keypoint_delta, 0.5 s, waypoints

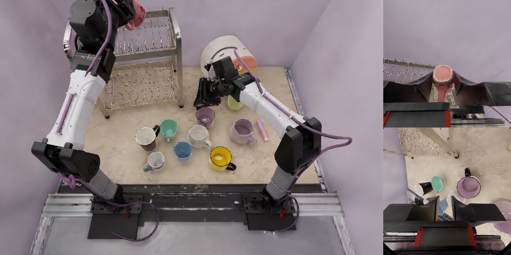R 35 658 481, -55 74 39, 84 49 24, 33. L -210 329 620, 1 -21 98, 90 -43 -10, 53. Camera 858, 0 87 49, 100 -1 0

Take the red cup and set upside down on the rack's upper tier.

R456529501565555494587521494 L493520553460567511528513497
